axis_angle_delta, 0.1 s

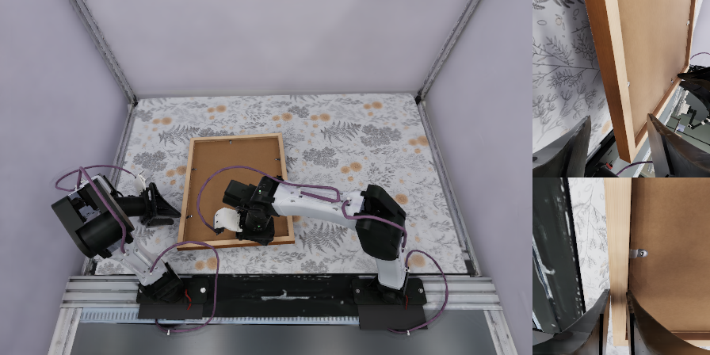R 127 49 89, -16 23 -96, 99 6 -15, 15. L 202 318 80, 28 -78 -55, 4 -57 82, 54. Camera -158 19 959, 49 2 -87, 1 -100 -2

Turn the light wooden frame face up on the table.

right position: -0.2 0.1 0.6; rotation: 0.91 0.41 0.06 1.2; gripper: 0.0
left position: 0.9 -0.8 -0.8; rotation: 0.20 -0.73 0.65 1.2; gripper: 5.5
